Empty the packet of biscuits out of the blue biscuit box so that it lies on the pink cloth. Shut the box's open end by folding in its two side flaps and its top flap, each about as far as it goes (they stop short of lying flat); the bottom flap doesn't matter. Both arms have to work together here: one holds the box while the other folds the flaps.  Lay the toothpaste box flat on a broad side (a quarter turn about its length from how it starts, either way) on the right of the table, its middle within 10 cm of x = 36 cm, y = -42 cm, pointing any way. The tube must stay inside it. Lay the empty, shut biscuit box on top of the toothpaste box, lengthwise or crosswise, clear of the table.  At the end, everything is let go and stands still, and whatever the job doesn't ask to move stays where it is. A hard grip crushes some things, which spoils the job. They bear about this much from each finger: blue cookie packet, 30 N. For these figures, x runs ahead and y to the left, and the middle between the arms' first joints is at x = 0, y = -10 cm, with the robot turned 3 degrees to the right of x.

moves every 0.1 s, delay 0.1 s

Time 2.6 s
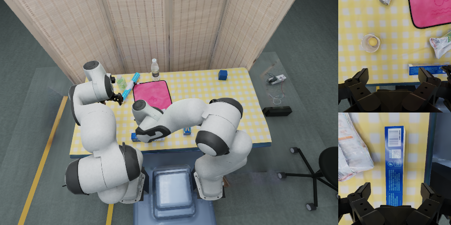C561 R463772363500600499505499400083e543640314 L415729388500600500600500503085e451641276

R500521501500500500484
R500529502501500500493
R500534502
R500533501
R500525502
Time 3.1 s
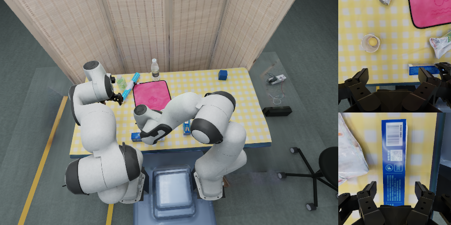C561 R463785363500600500505500400066e540644325 L416729388500600500600500503085e451641276

R499521502
R499514501500500500460
R500509501500500500460
R500503501500500500460
R500500501500500500460
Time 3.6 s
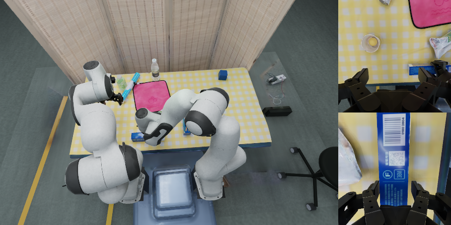C561 R463794363500600500505500400045e537648332 L415729388500600500600500503085e451641276

R500500500500500500460
R500500501500501500460
R500500501500501500460
R500496501500500500460
R500491500
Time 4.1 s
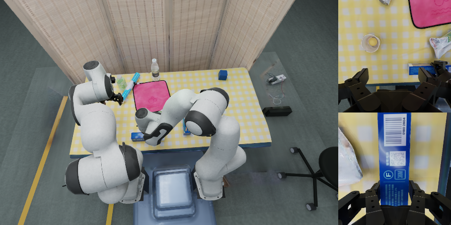C561 R463793363500600500505500400044e538647330 L416729388500600500600500503085e451641276

R500473500
R501457500
R502451499
R502456498
R502476498
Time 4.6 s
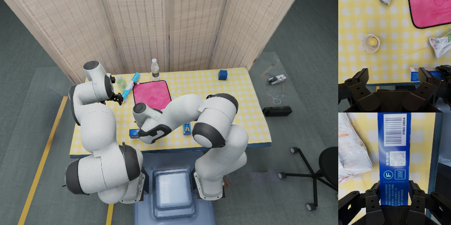C561 R463777363500600500505500400044e542642319 L415729388500600500600500503085e451641276

R502489500
hold
hold
hold
hold
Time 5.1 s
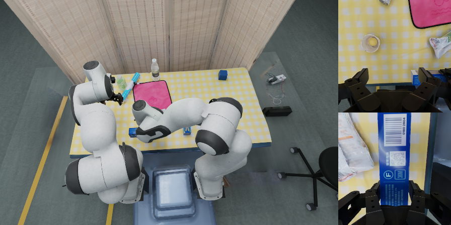C561 R463773363500600500505500400044e544640313 L416729388500600500600500503085e451641276

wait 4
R505500503501497500490
R509499506501494501490
R521499512503489502490
R528499515503484503490
R538499519504480504490
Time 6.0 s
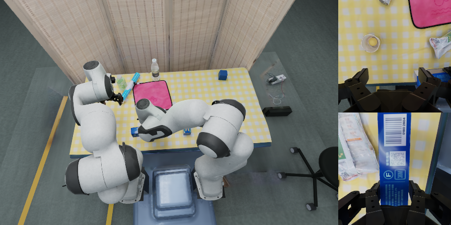C561 R470772368498600503522503402044e546639309 L416729388500600500600500503085e451641276

R540498521505477505490
R542498522505476506490 L505501500
R542499521505475506490 L510503500
R540498521505475506490 L526509500
R541497522505476505490 L537513500
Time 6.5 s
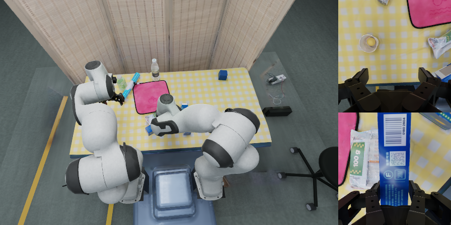C561 R491771380486599507562514423044e552637302 L420731388500600499600500503085e452641276

R542497521505476505490 L552518500
R540498522505475505490 L558520500
R541498522505475505490 L562522500
R541498522504476505490 L561522501
R540498522504476506490 L560522502
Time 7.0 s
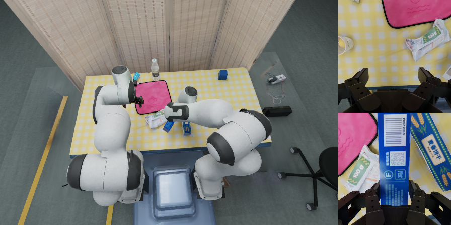C561 R511769391476597507586525455044e557637303 L447740389500600499600500503085e452641276

R539498522504476506490 L561522502
R540503519504480508490 L562521502
R541506515504483511490 L561521503
R540511510503488516490 L560522503
R539513507501492519490 L561523503
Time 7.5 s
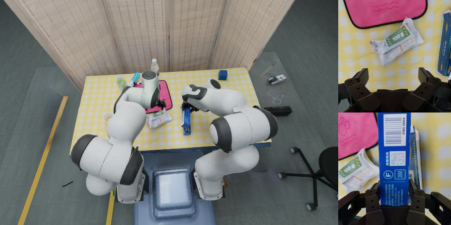C561 R534771401456590502589544493044e562638313 L483752391501600499600499503085e452639289

R539516505501494521490 L561524502
R539517504501495522490 L561526503
R540518503501495522490 L559529504
R540517504501495522490 L560531505
R536515504500495520490 L555528504
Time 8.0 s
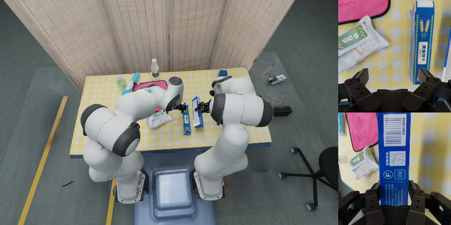C561 R555779403424565497565576501044e567645334 L515766392501600499600499503085e450641314

R531514503500496518490 L549525504
R521510502500497512490 L532516503
R514506502500498508490 L521511502
R505502500499498503490 L507504502
L501502502
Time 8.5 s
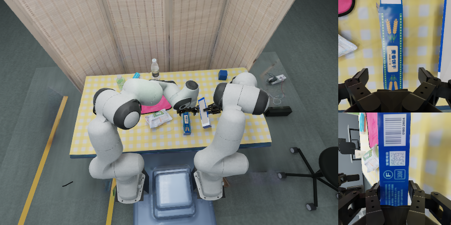C561 R565783405412548494548588505044e574657352 L532774393501600499600499503085e449648336

R501502498
R501501498
R501501498
R501501498
hold
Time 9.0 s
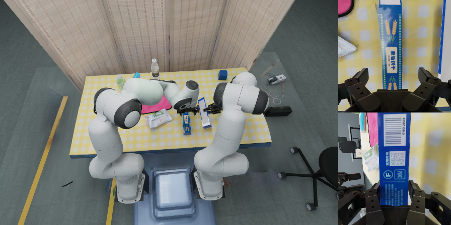C561 R565783404413548493548588504044e574657352 L531775394500600499600500503085e449649337

hold
hold
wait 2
R500504500 L500506499500500500490
R500507500 L500512499500500500490
R500513501 L500526500500499500493
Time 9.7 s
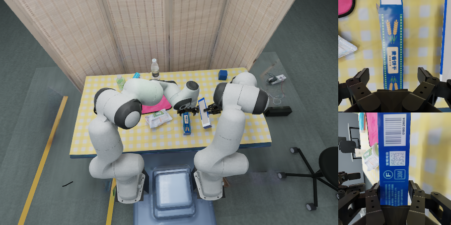C561 R565784404413549492548587504044e574658353 L531776393500600500600500503078e450649337

R499516502 L499536501
R500516502 L500539501
R500514501 L501535501
R501508502 L502526502
R501504502 L502522502
